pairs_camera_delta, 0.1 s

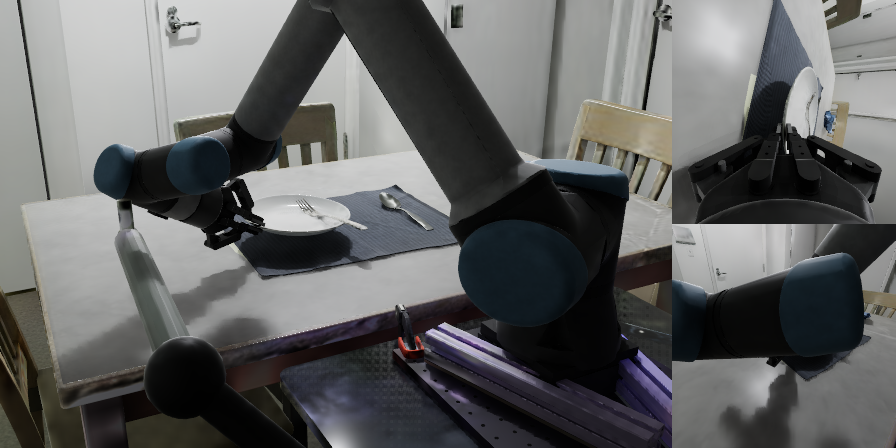R -143 0 1237, 59 27 76, 37 -93 4, 6. Camera 504, 0 -93 -36

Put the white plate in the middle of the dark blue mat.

position x=+38 y=-11 z=+24 rotation rx=+0.2 ry=+0.0 rz=-0.1 grip=-6
